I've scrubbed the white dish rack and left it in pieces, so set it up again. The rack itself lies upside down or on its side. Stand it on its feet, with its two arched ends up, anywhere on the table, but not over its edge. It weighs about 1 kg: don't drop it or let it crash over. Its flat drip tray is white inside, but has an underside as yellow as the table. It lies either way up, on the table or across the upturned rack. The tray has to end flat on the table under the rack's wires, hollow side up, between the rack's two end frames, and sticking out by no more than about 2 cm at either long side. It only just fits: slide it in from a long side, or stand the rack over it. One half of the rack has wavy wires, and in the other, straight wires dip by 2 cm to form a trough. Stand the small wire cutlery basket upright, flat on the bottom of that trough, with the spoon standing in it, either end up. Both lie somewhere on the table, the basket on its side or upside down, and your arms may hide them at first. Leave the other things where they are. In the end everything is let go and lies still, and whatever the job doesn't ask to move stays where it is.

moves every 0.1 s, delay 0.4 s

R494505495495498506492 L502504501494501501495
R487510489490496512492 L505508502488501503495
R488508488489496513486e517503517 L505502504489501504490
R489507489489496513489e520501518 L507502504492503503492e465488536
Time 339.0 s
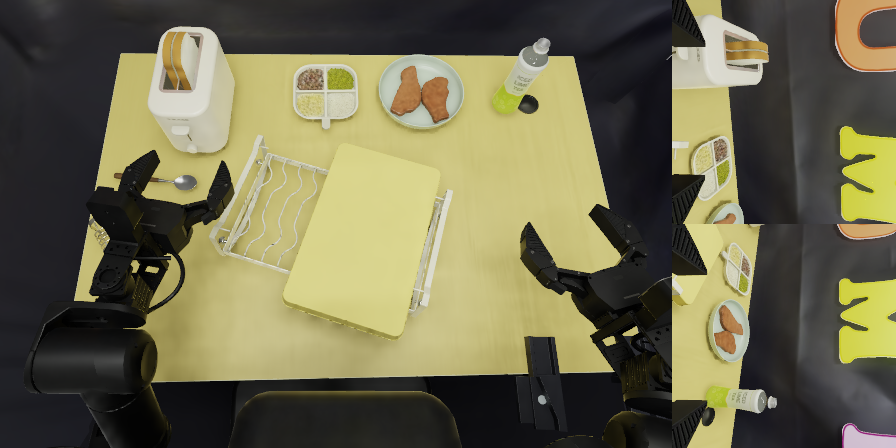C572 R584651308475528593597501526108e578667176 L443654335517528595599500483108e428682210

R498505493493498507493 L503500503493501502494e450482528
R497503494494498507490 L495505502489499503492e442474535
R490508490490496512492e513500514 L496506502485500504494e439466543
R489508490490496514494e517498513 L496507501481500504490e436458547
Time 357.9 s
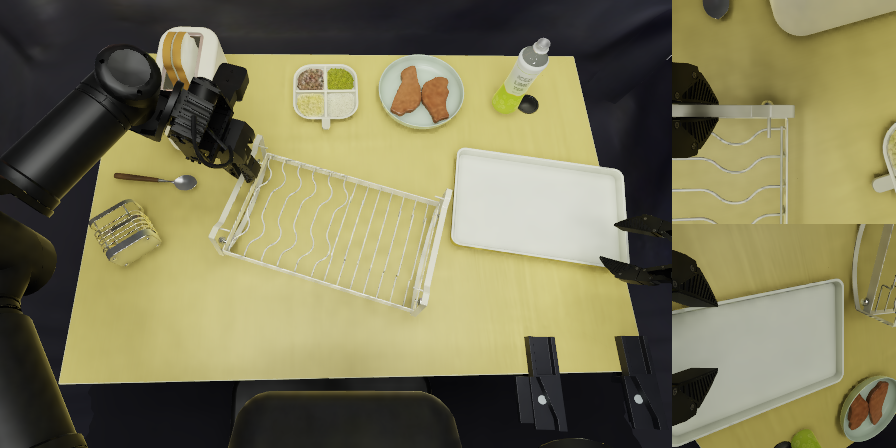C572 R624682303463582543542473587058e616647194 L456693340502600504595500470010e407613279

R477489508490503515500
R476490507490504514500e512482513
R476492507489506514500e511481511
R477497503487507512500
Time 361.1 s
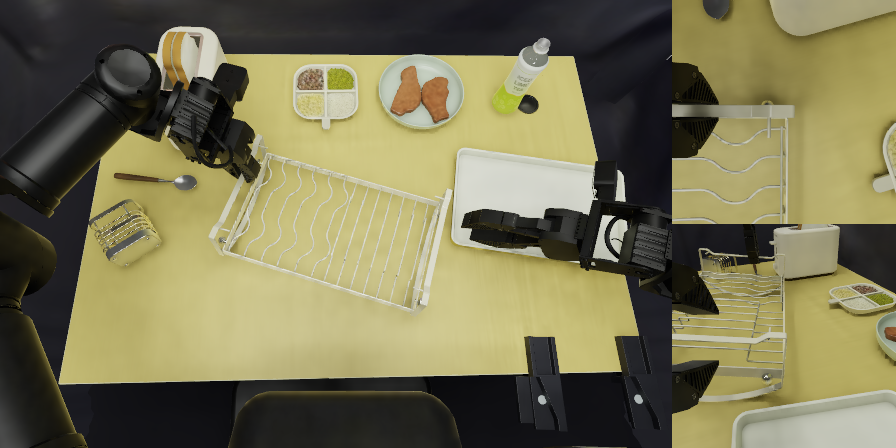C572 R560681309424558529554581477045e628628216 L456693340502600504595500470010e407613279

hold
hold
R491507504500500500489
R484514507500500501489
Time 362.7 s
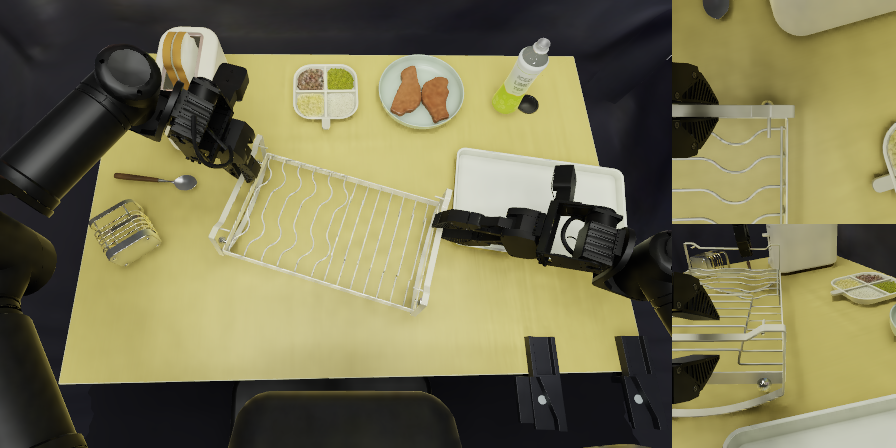C572 R549690313423558528552581474034e625635221 L456693340502600504595500470010e407613279

R500500501500500500466
R500500501500500500476
R502503500500500499487
R502504500500500499487
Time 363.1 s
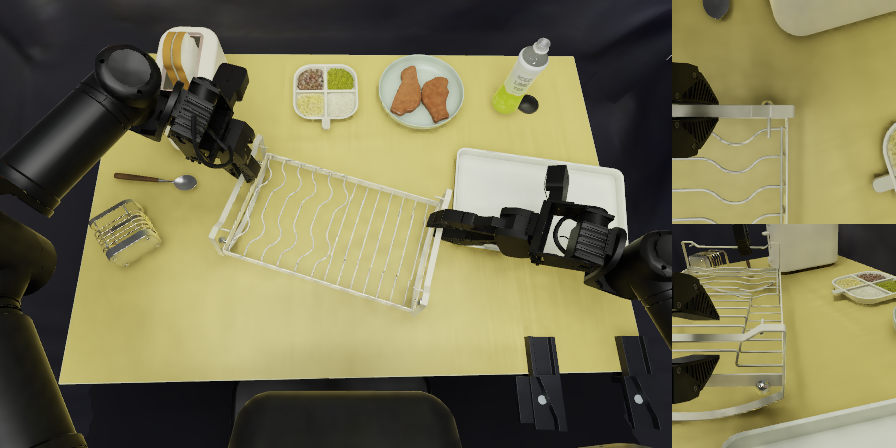C572 R547691313423558528552581474024e624637222 L456693340502600504595500470010e407613279

R501503500500500499487
R501503500
R501503500
R501503500
R501503500
R501503500
R501503500
R501503499
R501503499
R501503500
R501503500
R501503499
R501503499
R501503499
R501491500501500499490 L500489500502500500491
R500479502503500499490 L500478501503500499491
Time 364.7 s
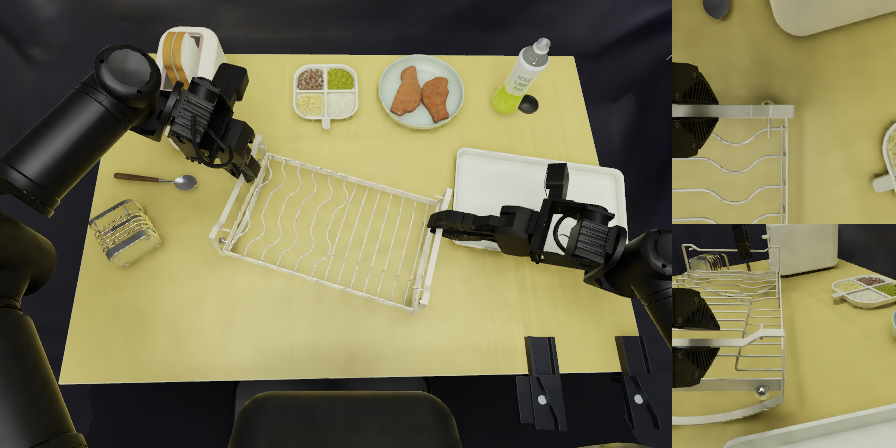C572 R547690314423557528551582475014e624636222 L456693340502600504595499470010e405613279

R500476507511498499490 L500472504511499498491
R500477513518497499490 L499473506518497497491
R500481512519497498490 L499477502520498497491
R499482511519498498490 L499479501520498497491
R499482511520498499490 L499479502520498497491
R499482511520497499490 L499479501519498497491
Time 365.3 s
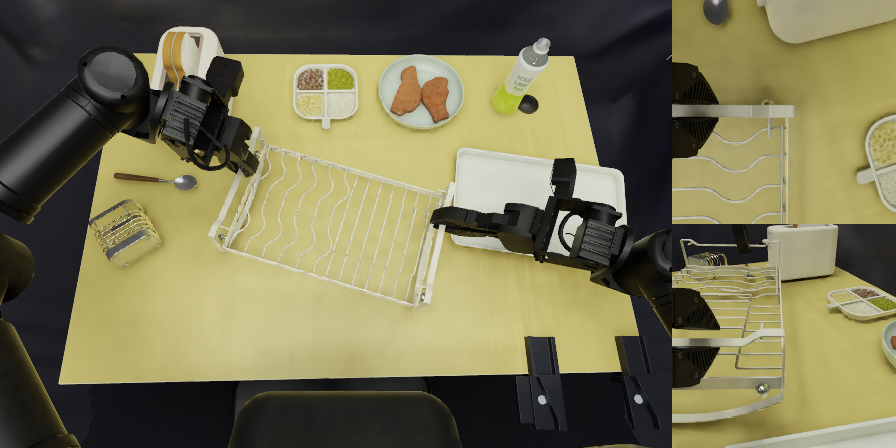C572 R548685316425556535555583487014e625636219 L456685341504598518596501472010e398612274

R500481511520497499490 L499481500519498497491
R500480511520497499490 L499481500520497497491
R499481511520497499490 L498484499520497497491
R499482511520497499490 L498485499520497497491
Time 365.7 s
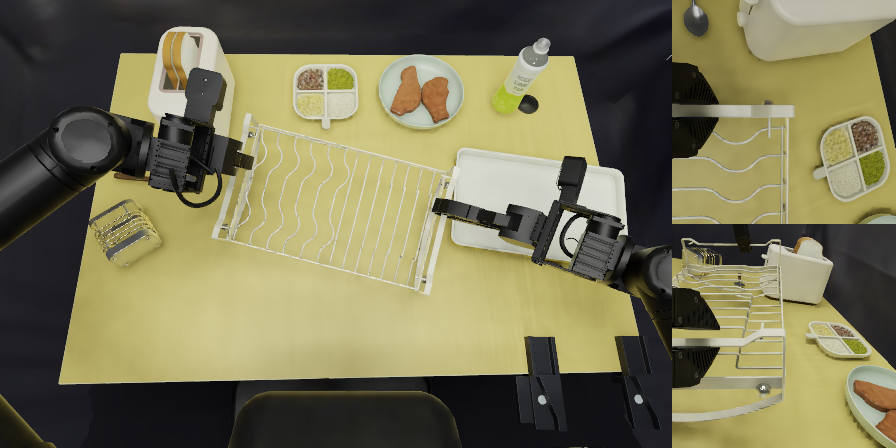C572 R548680320425548546559580512014e622641214 L455677342507589545597505476010e384615262

R499482511520497499490 L498486499519497497491
R499483510520498499490 L499488499519497497491
R499484510520498498490 L499491498519497496491
R499485509520497498490 L499493497519497496491
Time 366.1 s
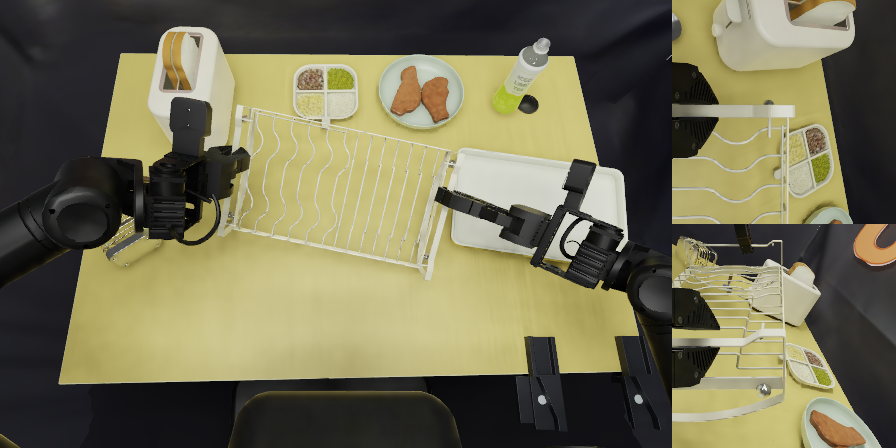C572 R548676325425537555561571536014e619647210 L455671342508573568598507481010e376618251

R499488510519497499490 L498496497519497497491
R498491509519497499490 L498499498518497497491
R498494510519497499490 L498504498518497496491
R499495511520497499490 L499506500518497496491e508530496
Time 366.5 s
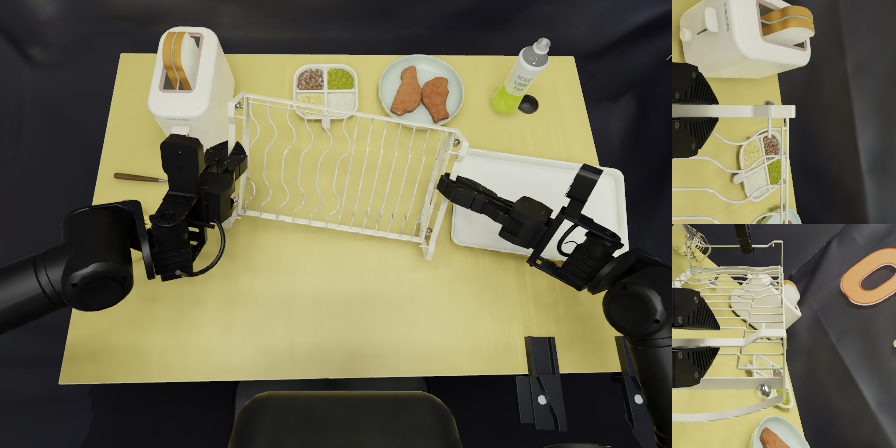C572 R549671330424524561562554556014e615652206 L455666342508550586599507486010e373622243

R500499511520497499490 L499511500518497497491e512534499
R500500511520497498490 L499513501519496496491
R500501511519497498490 L499515501519497496491
R500502511519497499490e472522520 L499516501518497497491
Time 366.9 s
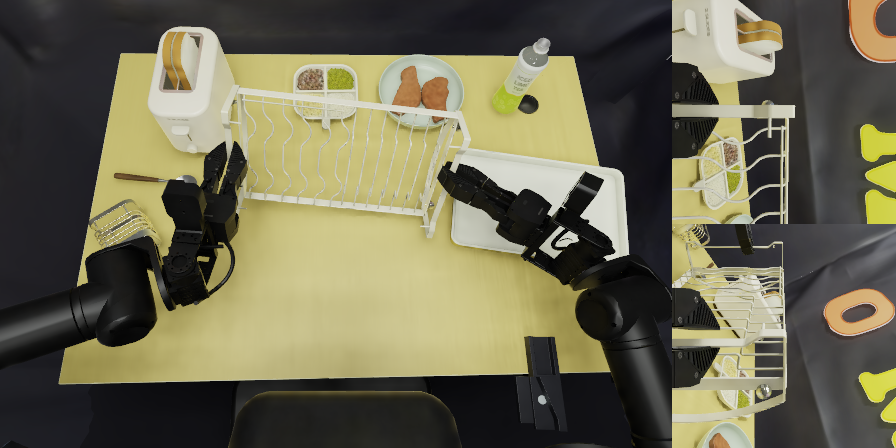C572 R549670334422510562561535571014e610657206 L455667342507524597599506492010e375631241

R499499508512498500490e480515514 L499509501511498498491
R499499506507499500490 L499508502506499499491
R500496504508499500490 L501504501507499499491
R501498504507499501490 L501506501506499499491
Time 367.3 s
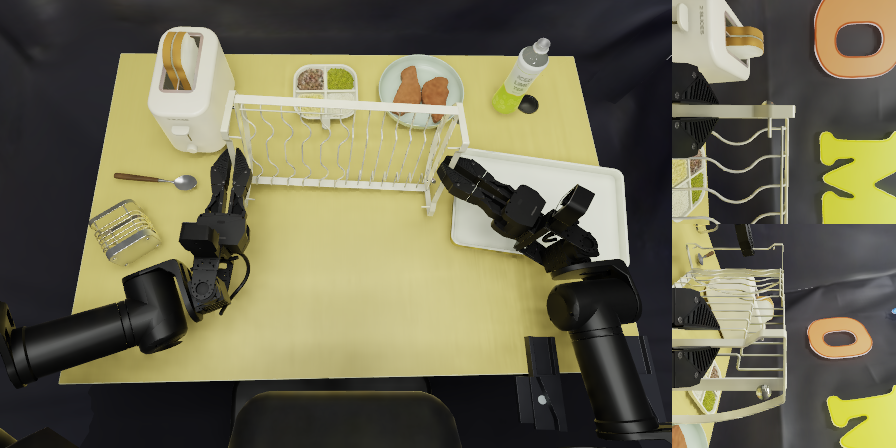C572 R550673337420496559559511580014e603663210 L455672342503496600600503497010e381644242

R500498504506499501490 L500505501505499499491
R500495503505499500490 L500502501504500499491
R500497502503500501490 L500503501
R500500501 L501504501
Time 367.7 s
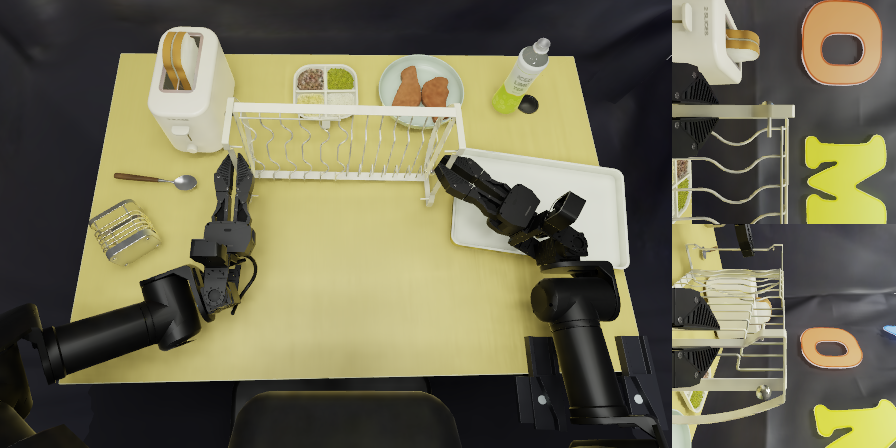C572 R550676339419493558558504582014e598667214 L454676342501488599600502499010e386650243

R500502501 L501505500
L501503500
hold
hold
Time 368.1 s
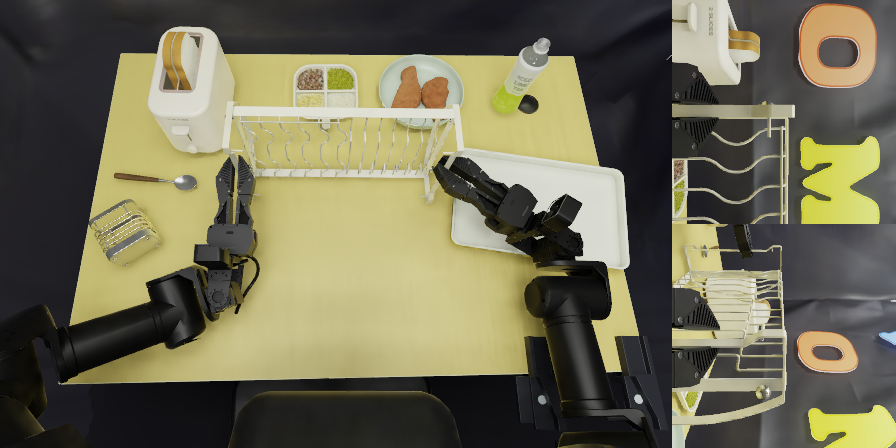C572 R549677339418490557557501582014e595668217 L454677342501485599600501499010e389653243

hold
hold
R501500500500500500514 L501500499501500500514
R501500500500500500507 L501500499501500500512
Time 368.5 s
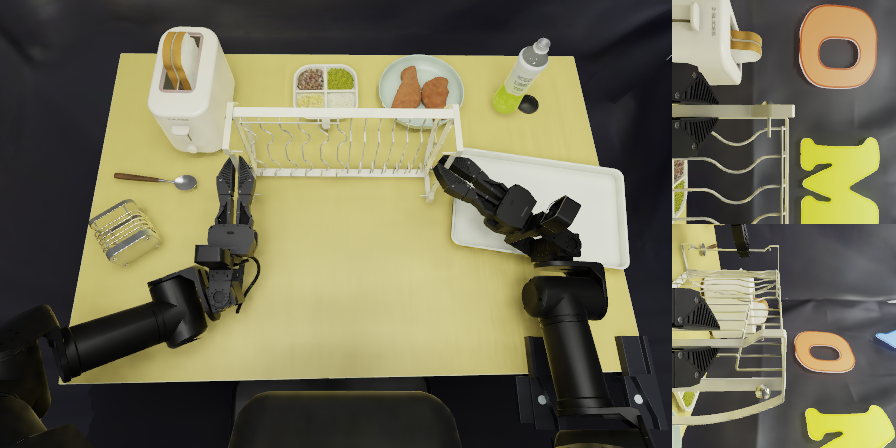C572 R549677340419489557557500582014e595669217 L454678343501485599600501499010e390654243

R503500498500500500521 L500501493500500500525
R505499496500500500516 L498503488500499500519
R517500489500500500516 L498499478498499500516
R528501483500500499508 L499495470497500500508
R525502487 L500494476
R524501491497504498500 L500485491496500499500
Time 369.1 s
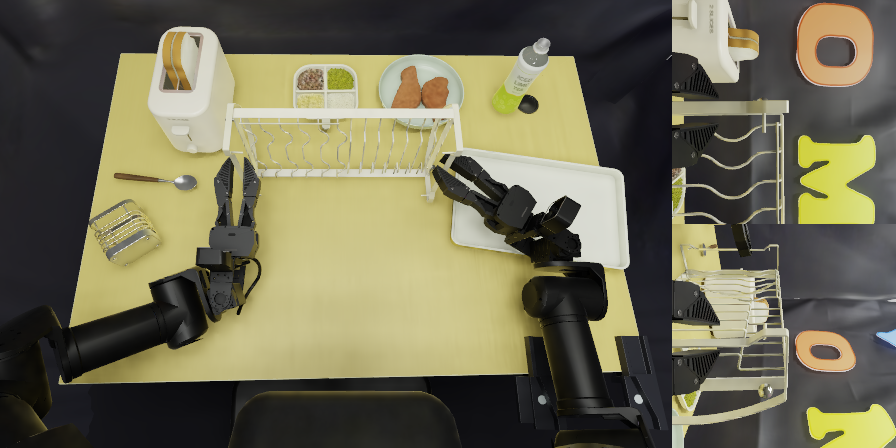C572 R550677339419489557557501582031e595668216 L455678340501483599600501499031e389653242

R526500492494506497500 L499472501494500500500e483483491
R529500491492506495500 L500460504494500500500e482479491
R519499493495503497500 L499473502497499499500
R517498494495504497500 L501473502497500499500
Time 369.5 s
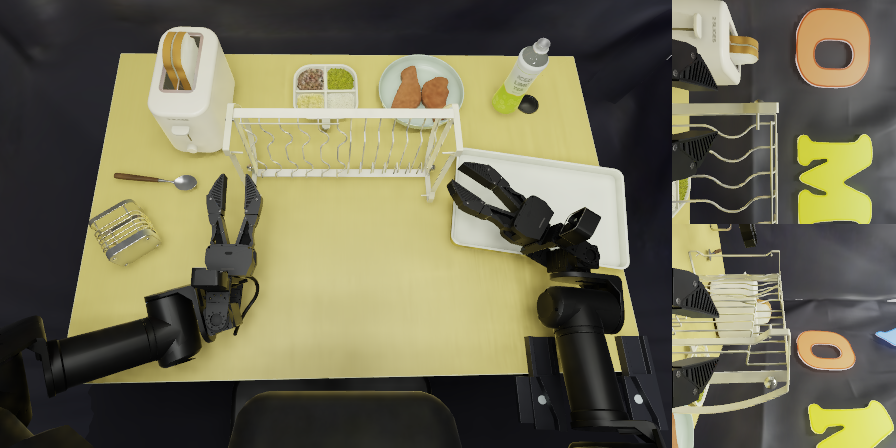C572 R559678334420491559559503581038e599666211 L455675332501488599600501499039e384650239

R521500495493506496500 L499471505493500500500
R526498494492506495500 L500458506494500499500
R517498495495504497500 L501470503
R519498495494504497500e507490487 L500472505494500500500
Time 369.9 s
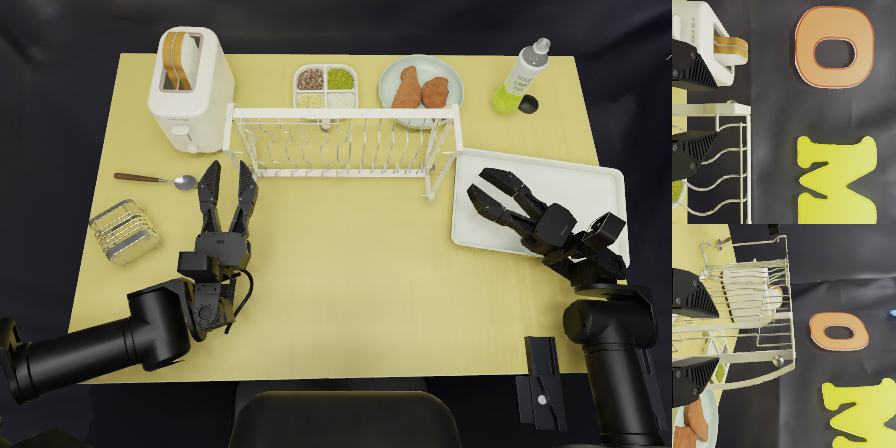C572 R568679332424501565565508576039e605661204 L455665334501497600600501499039e379643237

R525499494491506496500 L497473509487500501500
R526496495492507495500 L500460510492500500500
R528497494491507495500 L500466511490500500500
R533500492488509495500 L499473513485499500500
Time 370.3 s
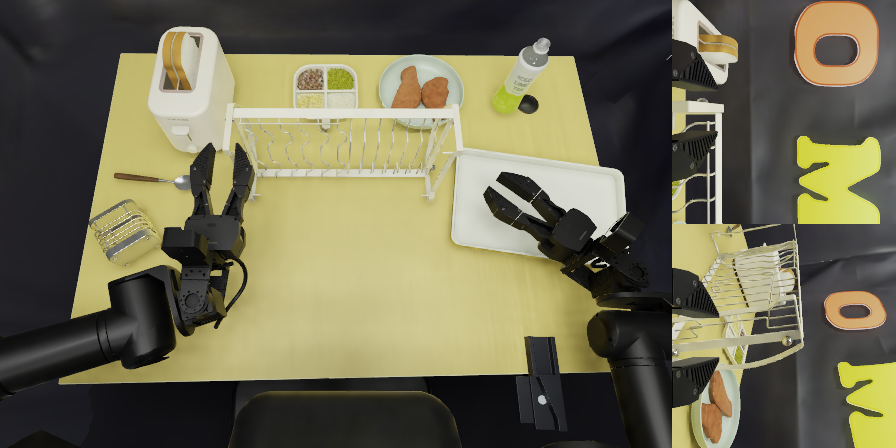C572 R576680330429511570571513570039e610656198 L455655336501509600600501499039e375635238

R524497495493506495500 L498473511493499500500e501490509
R523498494493505495500 L499477512493500500500e503493511
R530502493489508495500 L498489512485500500500
R524499496493506496500 L496482512492498500500
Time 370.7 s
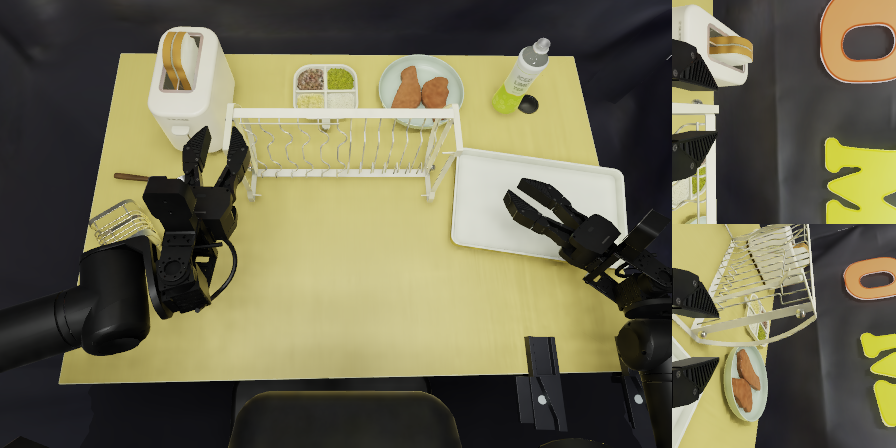C572 R588680328439527575580519558039e614649193 L454645340501530595600501499039e373627241

R523499496493505496500 L496482513492498500505
R530504494489508495500 L499490512485499500505
R524499496493506495500 L496483514491498500500
R523500496493505495500 L496484514491499500500
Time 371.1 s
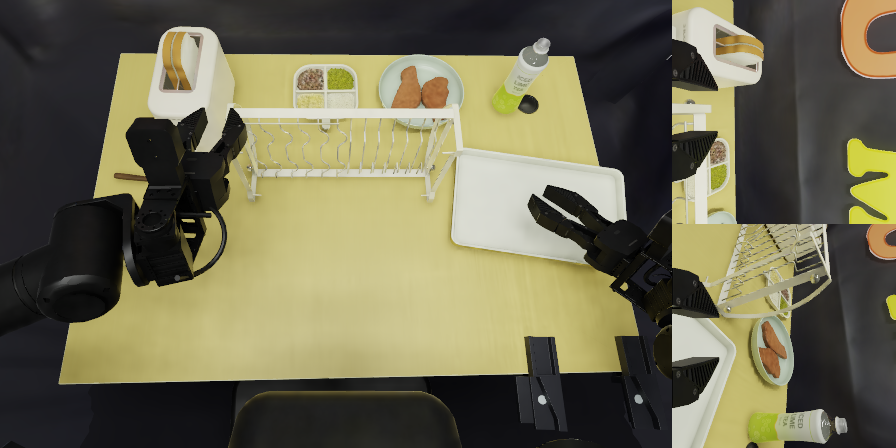C572 R598681325448539576585520548039e617643190 L454637344501542591600501499039e375622247

R529506494489508495500 L497490513485499500500
R524501497492506496500 L496486514491498500500
R523502497493506496500 L496486514491498500500
R530507495490508495500e506494510 L497491512485499500500e515472520
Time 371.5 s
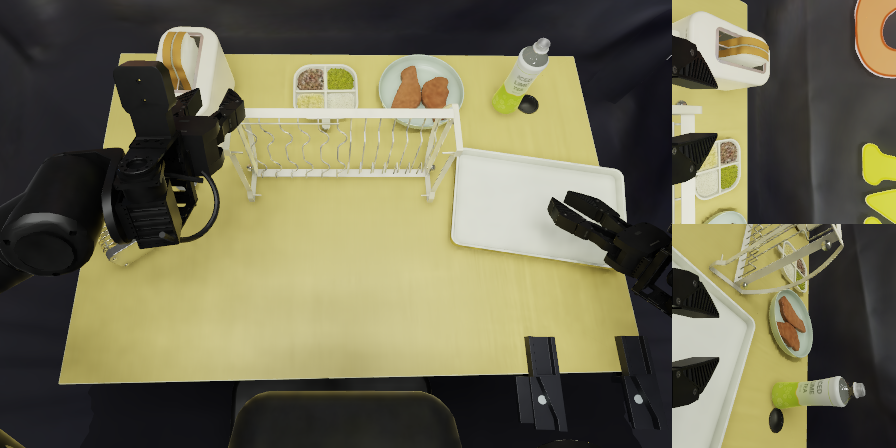C572 R608684322458552574591521537039e620639190 L455636346501560580600501498043e379618255

R524504497492506496500 L497489512489499500500e511471514
R524502499493506496500 L494491513490498501500
R529507496490507495500 L497497512485499500500
R524505498493506496500 L496496512489498500500
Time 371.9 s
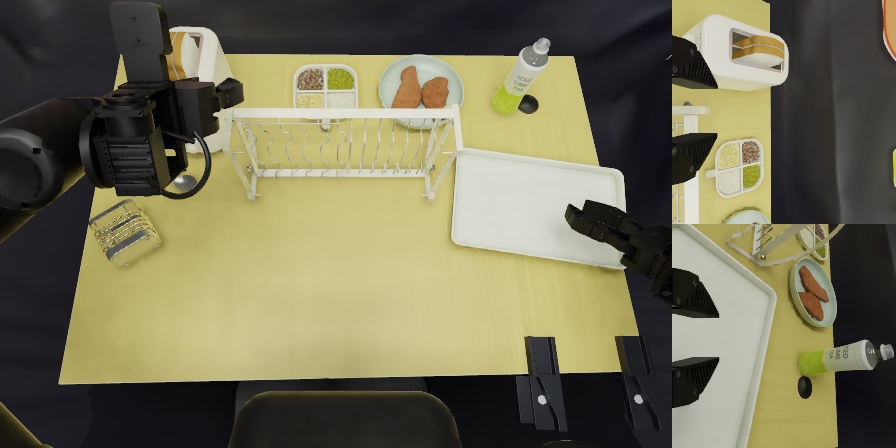C572 R620688319470566569595520523039e623636192 L456632350502574567600500498043e385612263

R524505498493506496500 L495501513489498501500e516475512
R529510495490508496500 L497510512485499501500e523472514
R524506498492506496500 L494507512489498501500
R521506498493505496500 L493518511490498501500
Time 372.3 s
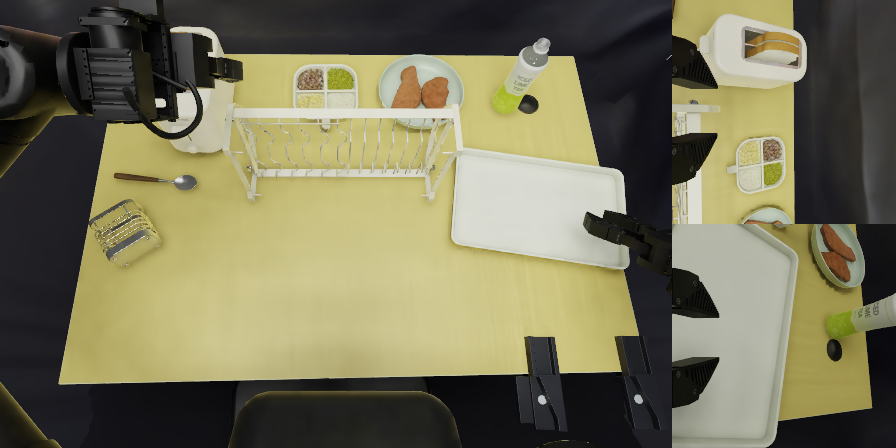C572 R630691318480575563598517512039e625633197 L455629354501584555600499499043e392603270

R524508497491506496500 L496530510489499501500
R524508497491506496500 L496534509489498501500e521492511
R520505499494505497500 L496530506491498500505e516491507
R515505499495504498500 L493521506495498502505
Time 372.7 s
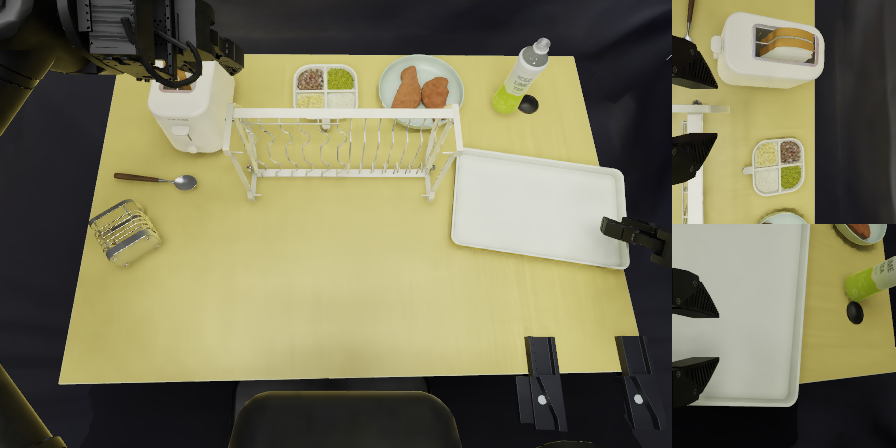C572 R640696315490583554599512500039e627629203 L455633358501592539600499498043e399596275

R512504499496503498500 L496518504496499501500
R509501500497502498500 L498516503496499501500
R507501500497502499500 L497513502497499501500e508494503
R506500501 L498511502498499500500e506492501
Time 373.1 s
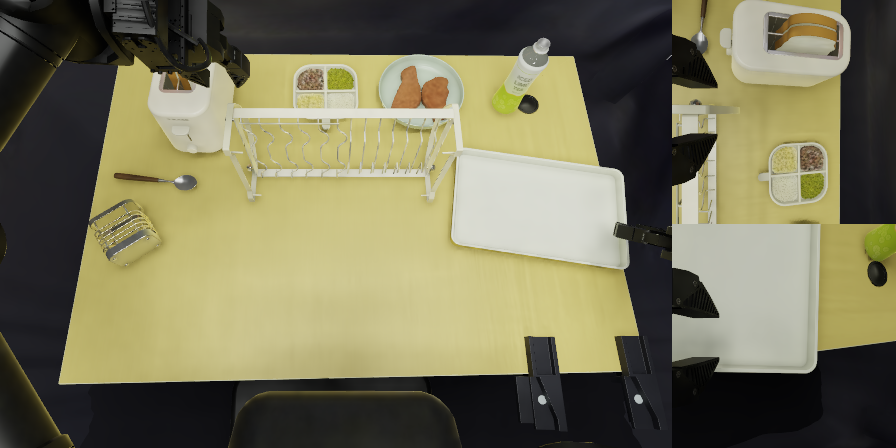C572 R648700313497589545599508491039e629626209 L454645361501596528600499499046e406595278

R506500501499501498500 L495507503498499501500
R505500501499501498500 L496508502
R504500501498501499500 L498508502498499501500
R506500501 L498509501
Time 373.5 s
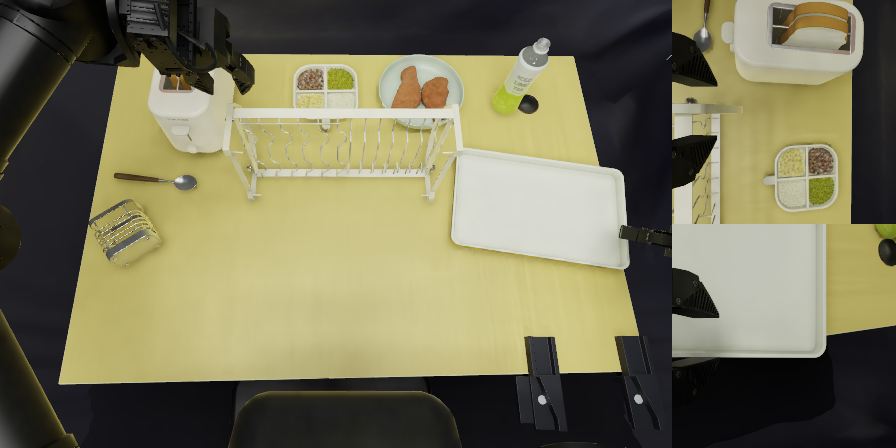C572 R652701312500591541599506488039e630624212 L455650361501597524600499499047e409594280

R504499502 L498507501
R501499502 L498504501
R500498502 L498502501e503496500
R500497503 L498501500e502495500
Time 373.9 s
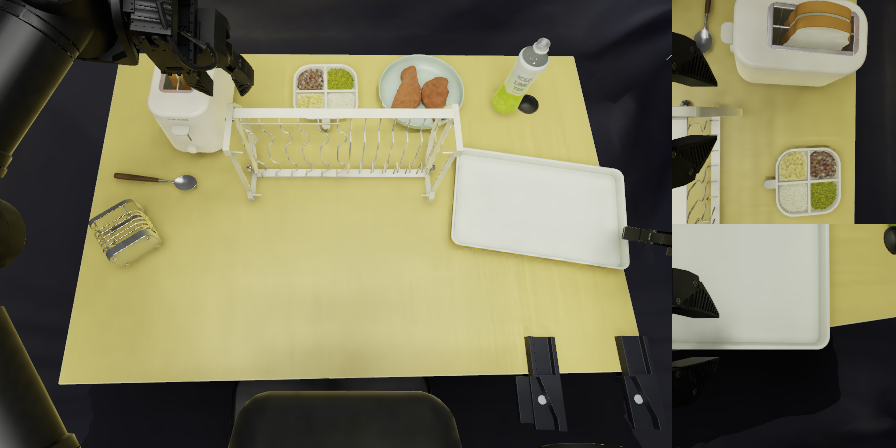C572 R654702312502592539599504486039e630622213 L454652362500598522600500499047e411594280

R500497503 L497500501
R500497503
R500498502
hold
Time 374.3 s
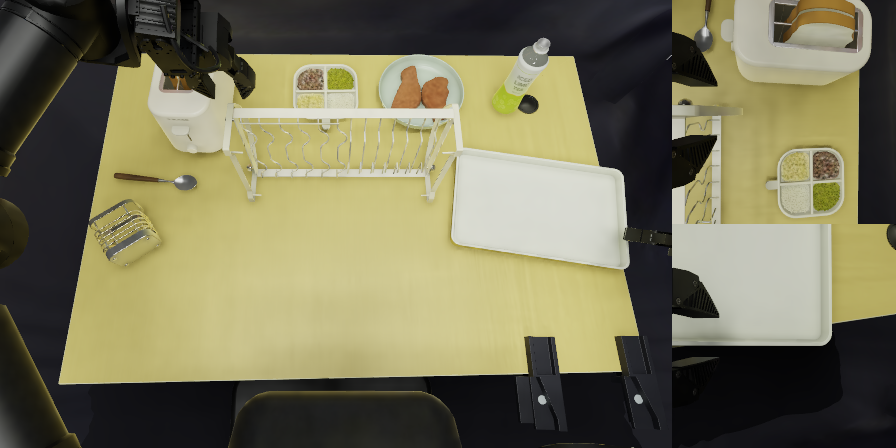C572 R654702311502592539599504486039e630622213 L454654362500598521600500500047e411594281

hold
hold
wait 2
R502510501500500500493
R503518502500500500493
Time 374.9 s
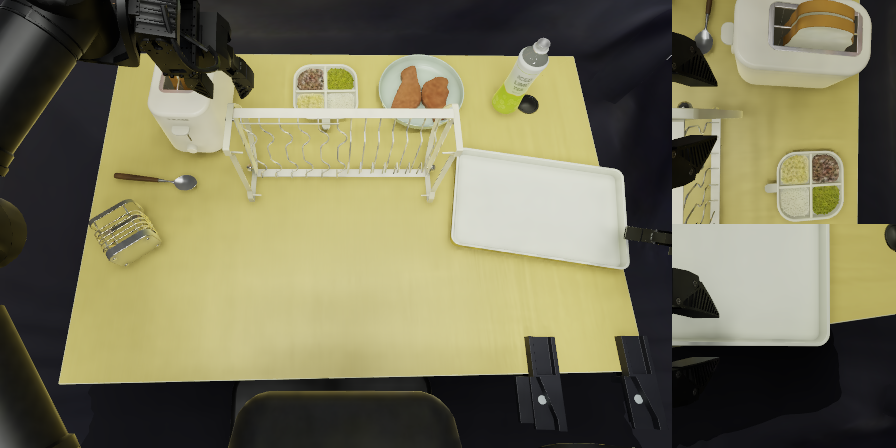C572 R654701312502592539599504486039e630622214 L454654362500598521600500500047e411593281

R504522499498501500494
R503518499
R502510499
R501509498
R501508500
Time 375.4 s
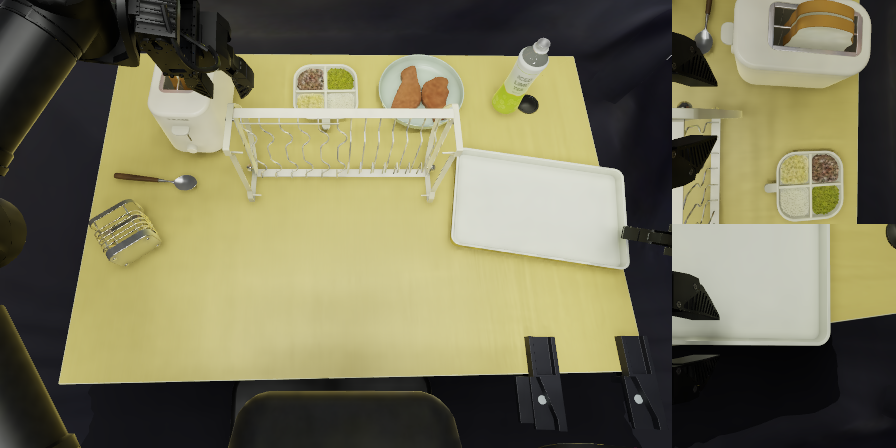C572 R655707313502592539599504486033e630622214 L454654362500598521600500500047e411593281

R500510499
R500509499
R500509498
R500508499
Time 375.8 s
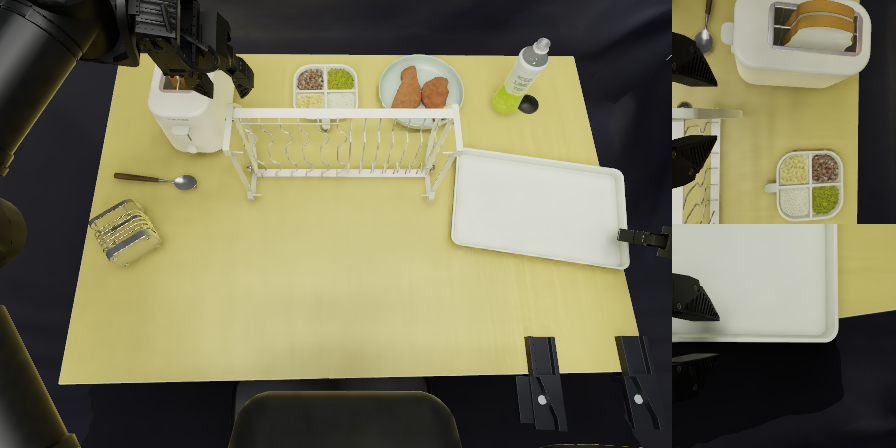C572 R655710313503592539599504485032e630622216 L454654362500598521600500500047e411593281

R500507499
R501504499500500500468
R501502499500500500468
R501501499500500500477
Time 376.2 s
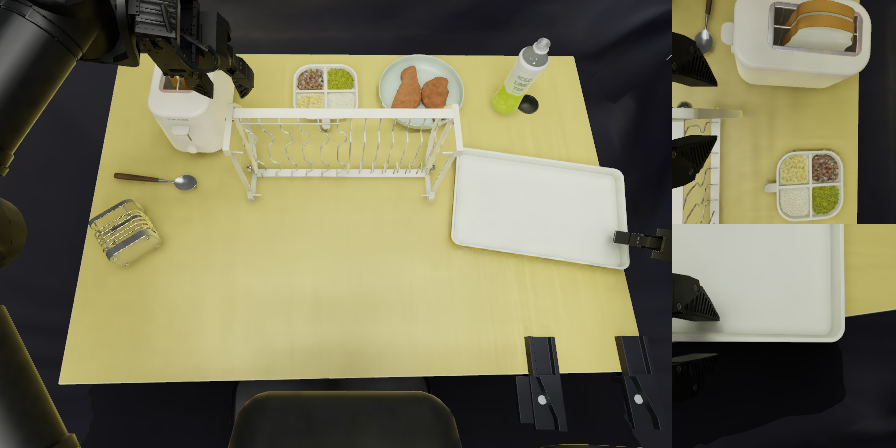C572 R655713313502592539599504485032e630622216 L454654362500598521600500500047e411593281

R500502498500500500495
R500502498
R499501498
R499501499
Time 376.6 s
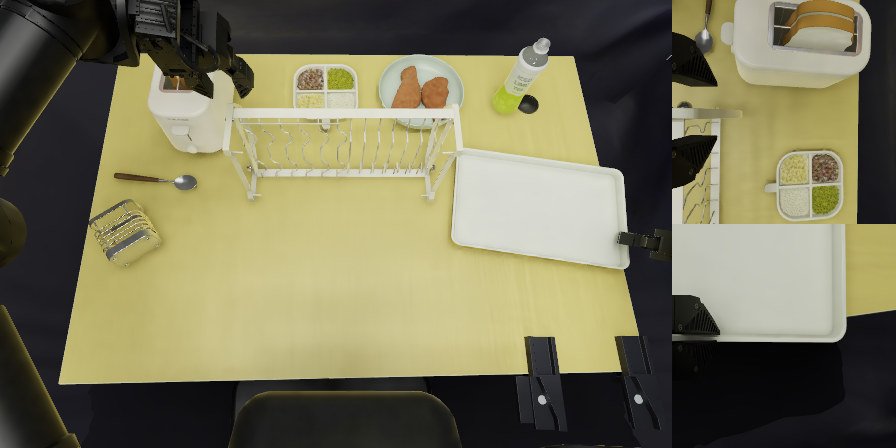C572 R656714313502592539599503486004e630622216 L454654362500598521600500500047e411593281

hold
hold
hold
hold
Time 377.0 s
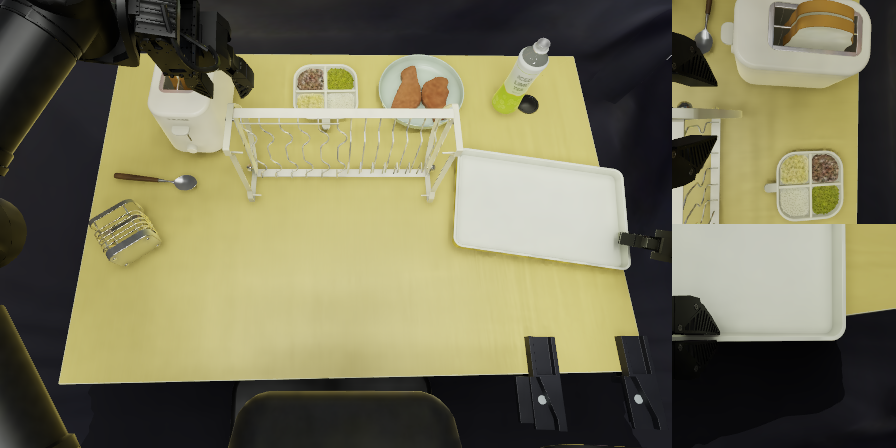C572 R656714313503592540599503486004e630622216 L454654362500598521600500500047e411593281

R504500494500492499497
R508498490500484499497
R505498483499481497497
R497497482499482497497
R480497484500489499497
R471497486500496500497
R465497488501498500497
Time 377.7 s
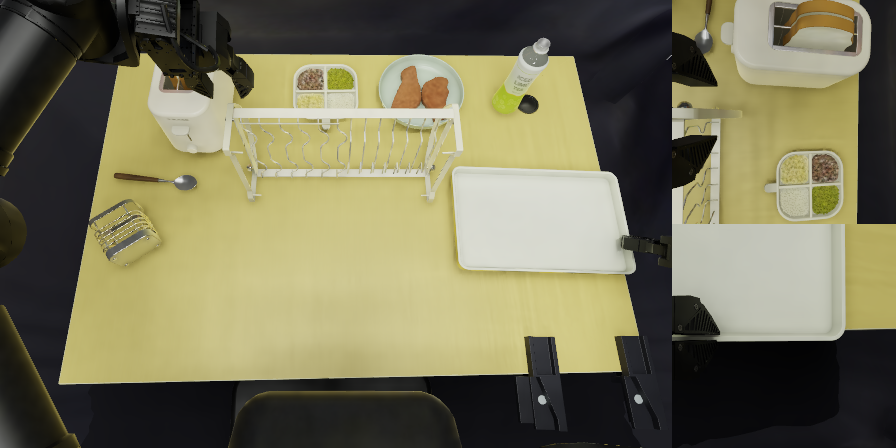C572 R657713310497592539600502505004e630621212 L454654362500598521600500500047e411593281

R478497494
R478497495
R472496493501502500497
R464497492
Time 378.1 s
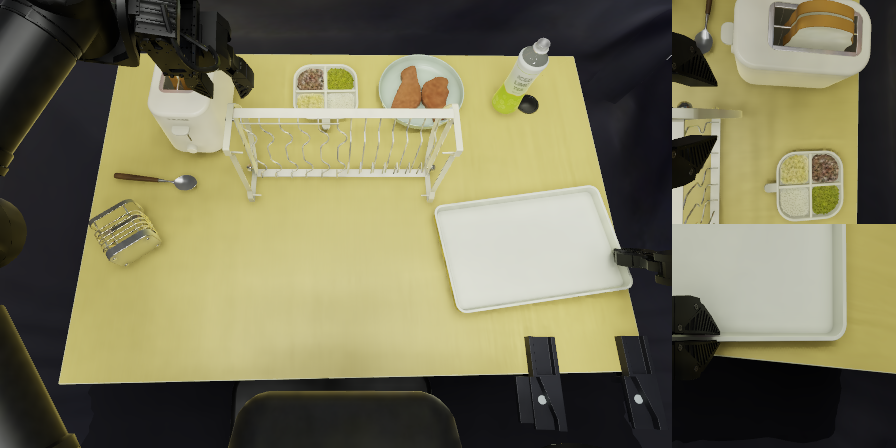C572 R647713303494592538599501515004e629624205 L454654362500598521600500500047e411593281

R477496497501501500497
R477496497501501500497
R472496495501502499497
R464496493501502500497
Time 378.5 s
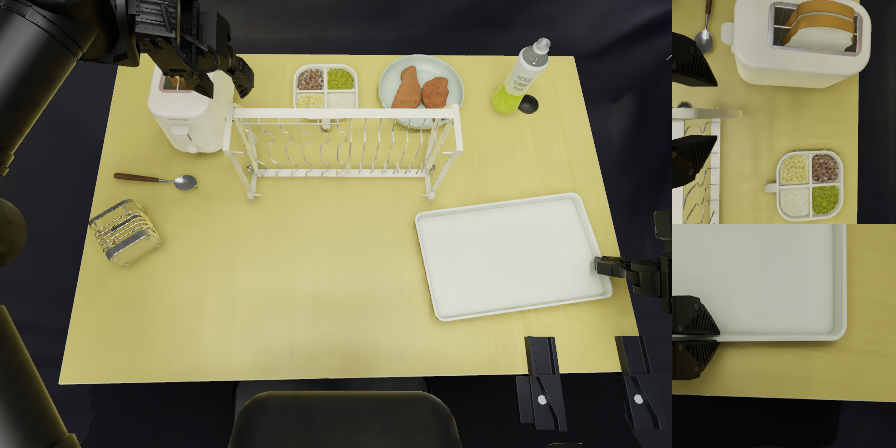C572 R636714299494592538599501513004e627628199 L454654362500598521600500500047e411593281

R476496497
R475497498501501501497
R472497496
R462498495501501501497
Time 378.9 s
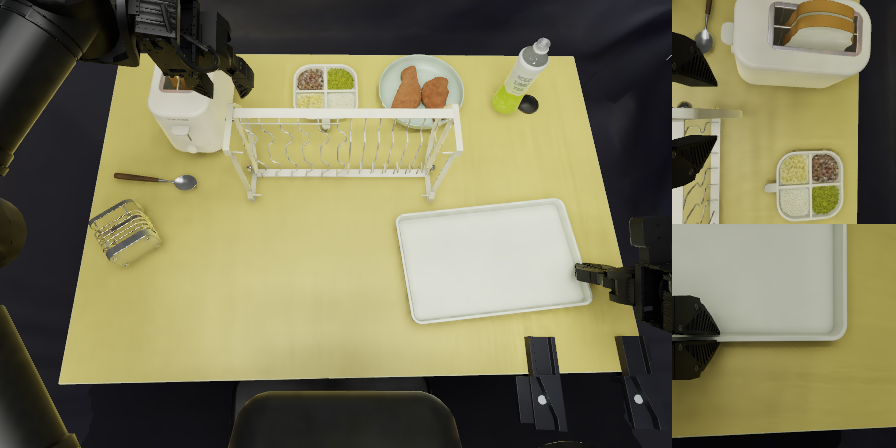C572 R625713295496593538599500510004e624633195 L454654362500598521600500500047e411593281

R476497498
R475497500502501500497e500499498
R471497499e501497498
R463500493500500501497
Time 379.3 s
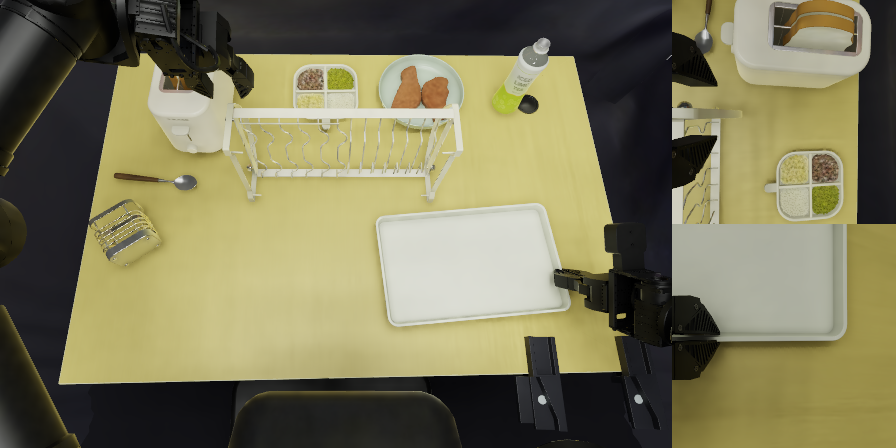C572 R614713292497593538600500508004e621639193 L454654362500598521600500500047e411593281

R477500497
R476498501501501500497
R470497501e501501506
R459498499501501501497e501502507
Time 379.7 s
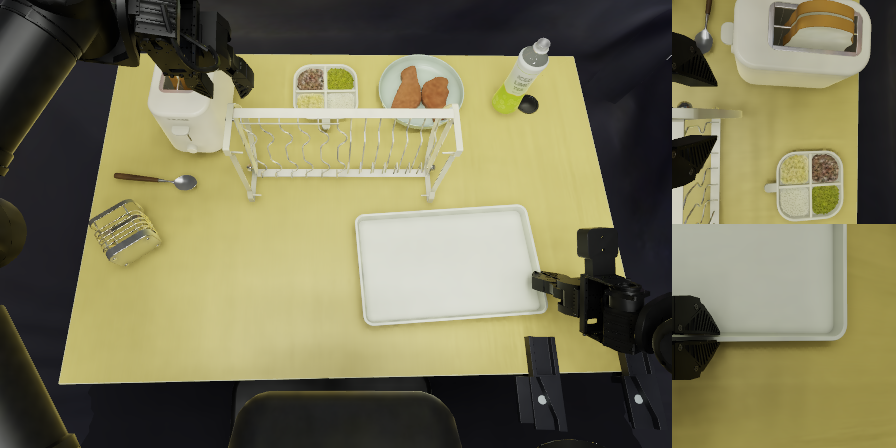C572 R602713291497592538600500506004e619642193 L454654362500598521600500500047e411593281

R476499499
R475499499
R470498501
R460498500500500501497
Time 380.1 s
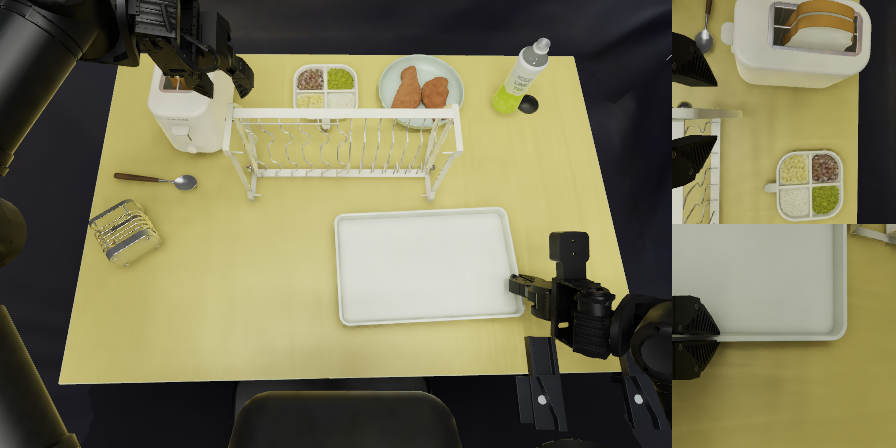C572 R591713290498592539600500504004e618644194 L454654362500598521600500500047e411593281

R474498501
R475498502
R470498501
R460498500501500501497
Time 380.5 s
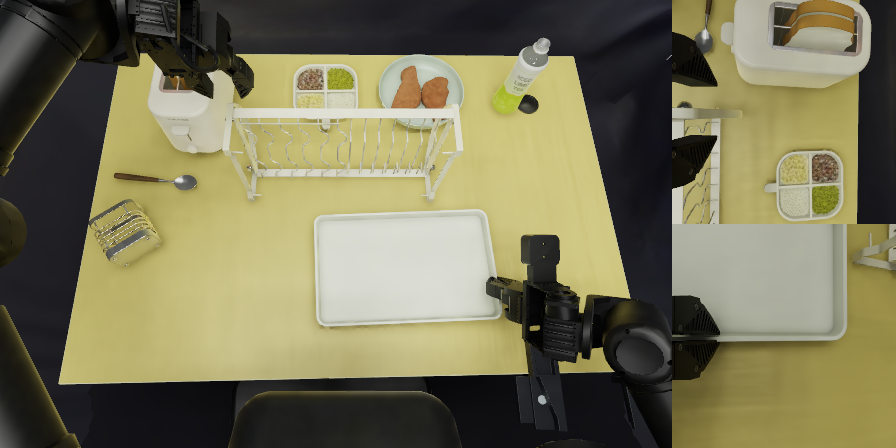C572 R579713289499592538600500503004e617646196 L454654362500598521600500500047e411593281

R473498501
R474498501501501501497
R470498501
R459498499
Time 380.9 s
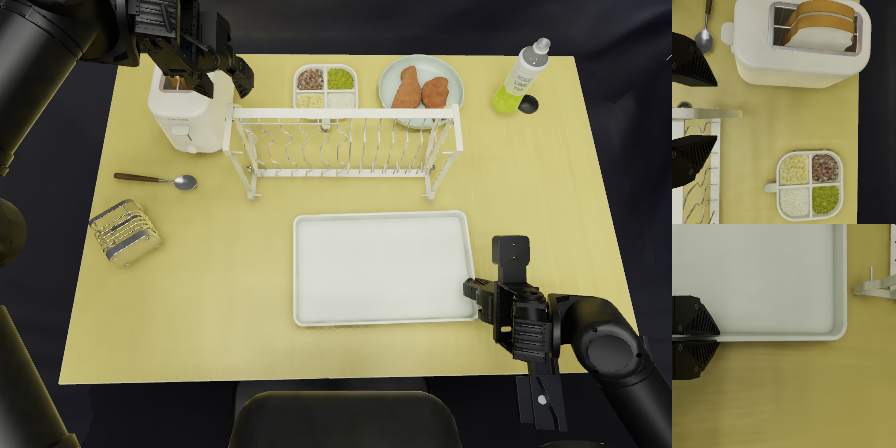C572 R568713288499592538600500503004e615651201 L454654362500598521600500500047e411593281

R472497501
R475497502e494507514
R476498502501502500497e493507516
R474499500
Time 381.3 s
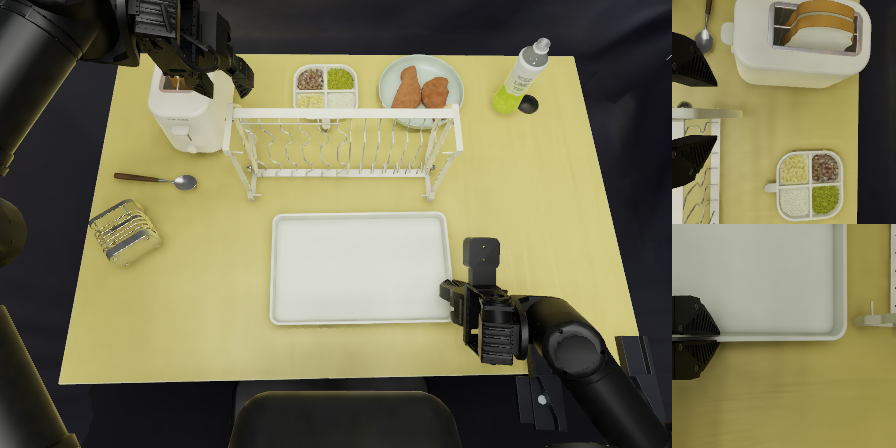C572 R556713287500592538600500501004e610657205 L454654362500598521600500500047e411593281

R478498501
R484498502
R488499502e497502511
R490501502e501499511
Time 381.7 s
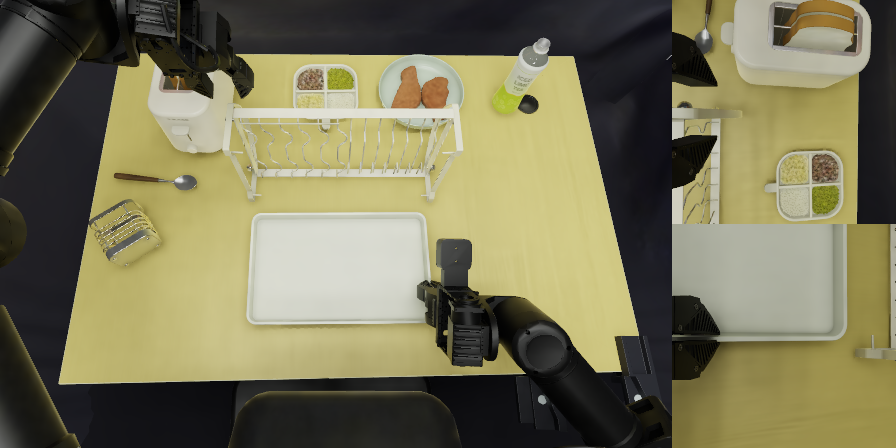C572 R546713287499592539600501500004e606661209 L454654362500598521600500500047e411593281

R493501502
R494500502
R494500502
R493500502e500499509
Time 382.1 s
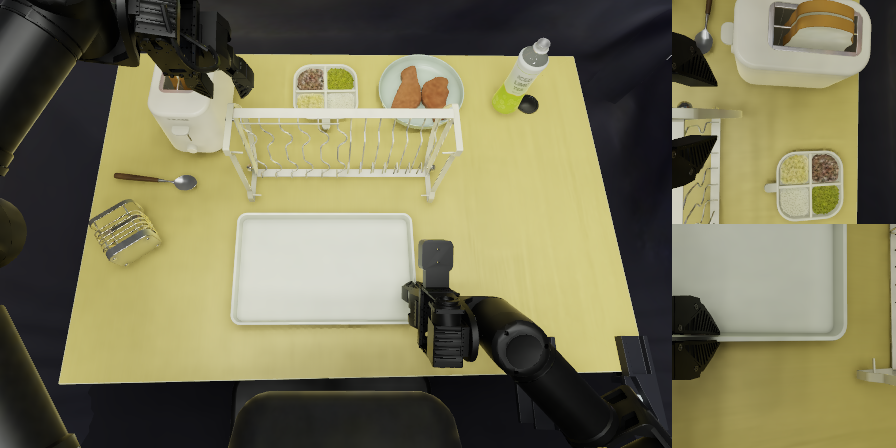C572 R540713287499592539600501500004e603664212 L454654362500598521600500500047e411593281

R494500502e503498511
R498500502
R500500502
R502500502
